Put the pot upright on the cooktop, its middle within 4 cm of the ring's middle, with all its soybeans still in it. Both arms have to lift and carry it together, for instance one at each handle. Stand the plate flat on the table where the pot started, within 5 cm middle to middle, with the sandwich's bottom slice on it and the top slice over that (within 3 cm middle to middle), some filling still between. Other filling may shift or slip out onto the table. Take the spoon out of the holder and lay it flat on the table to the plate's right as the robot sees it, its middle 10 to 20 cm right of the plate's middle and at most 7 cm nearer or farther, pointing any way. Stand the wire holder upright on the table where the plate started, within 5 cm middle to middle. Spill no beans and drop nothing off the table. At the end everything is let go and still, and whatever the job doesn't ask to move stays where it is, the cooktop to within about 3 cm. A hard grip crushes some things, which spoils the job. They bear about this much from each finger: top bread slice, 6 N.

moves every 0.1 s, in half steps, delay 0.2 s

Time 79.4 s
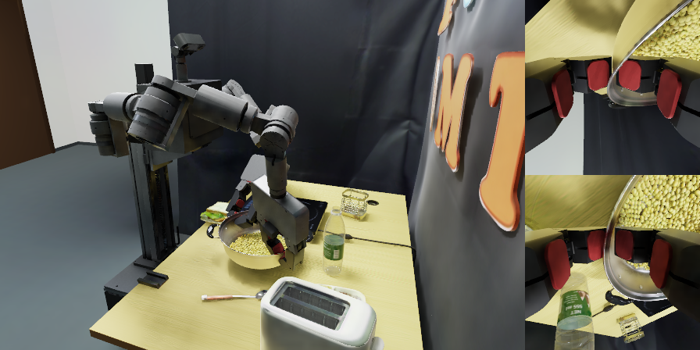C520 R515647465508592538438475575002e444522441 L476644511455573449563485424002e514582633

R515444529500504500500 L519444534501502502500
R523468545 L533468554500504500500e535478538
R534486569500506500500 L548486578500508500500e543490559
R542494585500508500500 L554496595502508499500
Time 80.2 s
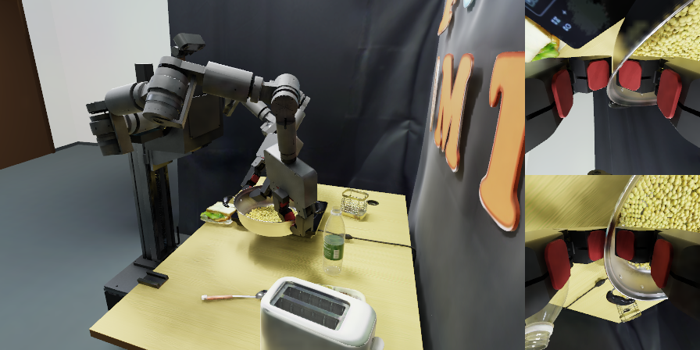C520 R526632487512592537444475579002e447513453 L490630535451573452557485419002e526575648

R546498600500508500500 L564498609500508500500
R544500597500510500500 L563498607501510502500
R541500594500508500500 L560498599500510500500
R540498592500508500500 L559498597500508500500
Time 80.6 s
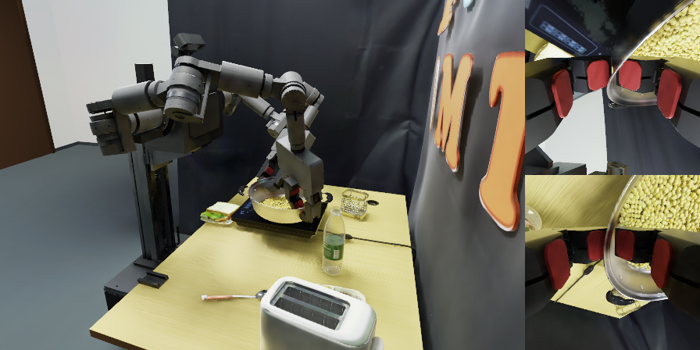C520 R536631507514592536450475583002e454513466 L503629558448573455551485415002e531575662

R531504572 L547502576
R523506556500504500500 L537504559500504500500
R512524532 L521520535
R505538513 L510536515
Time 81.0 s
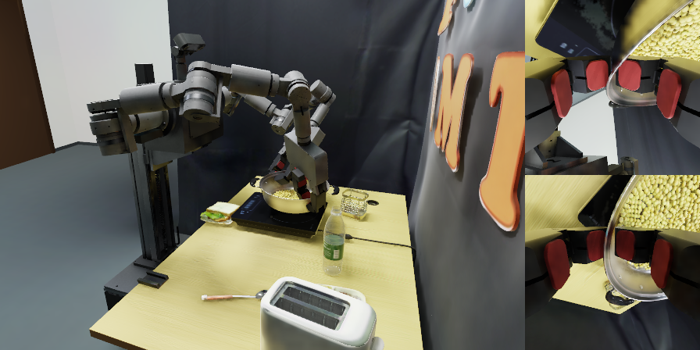C520 R544632524517592535454476586002e459517479 L514630576446573458546485413002e533572670

R500536504 L501536504e492526495
R499530503 L501530502e491524493
R498522501 L502524499
R500518500 L502518499
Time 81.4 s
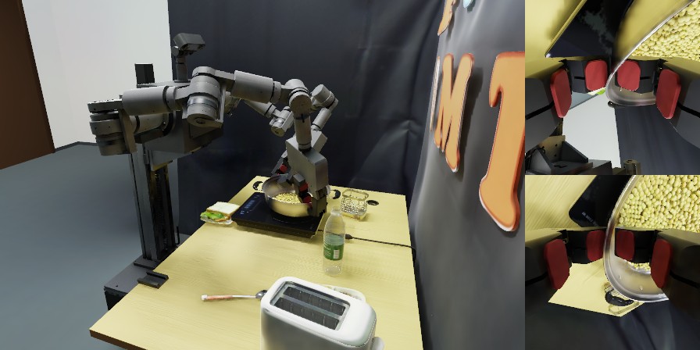C520 R545638527517592535455475586002e461520481 L516636579446573459545484412002e533574672

R500510500 L500510500
R498504501
hold
hold
